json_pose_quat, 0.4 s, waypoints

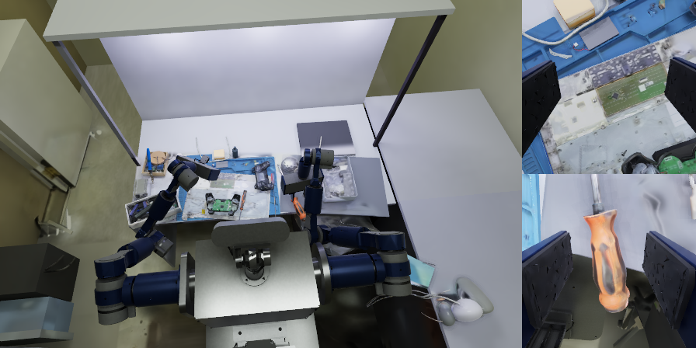R 391 -203 80, 0 0 -100, 14 -99 0, 47. L 529 159 129, 46 -26 -85, -50 -87 -1, 70. Camera -172 -12 1258, 50 -3 -86, -9 -100 -1
{"right": {"position": [0.391, -0.203, 0.080], "rotation": [0.001, -0.997, -0.073, 0.001], "gripper": 0.047}, "left": {"position": [0.529, 0.159, 0.129], "rotation": [0.067, 0.929, -0.250, 0.265], "gripper": 0.070}}

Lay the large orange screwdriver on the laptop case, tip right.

{"right": {"position": [0.380, -0.198, 0.080], "rotation": [0.001, -0.990, -0.145, 0.001]}, "left": {"rotation": [0.066, 0.929, -0.250, 0.265]}}
